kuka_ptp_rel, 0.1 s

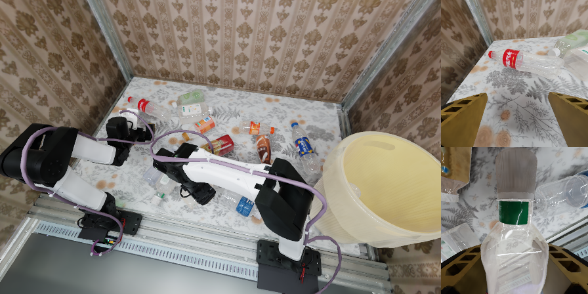R joints 69 108 85 -69 9 106, 138 13 93, 14 -8 -99, -57 -82 -1, 57. L joints -1 90 21 45 -8 3, 377 348 73, 88 19 -43, 17 -98 -10, 94. Camera -92 -100 751, 53 10 -84, 19 -98 0

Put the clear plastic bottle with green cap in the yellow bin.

R: PTP_REL {A1 -0.11, A2 0.03, A3 -0.03, A4 0.07, A5 0.00, A6 -0.11}
R: GRIP(16.5)
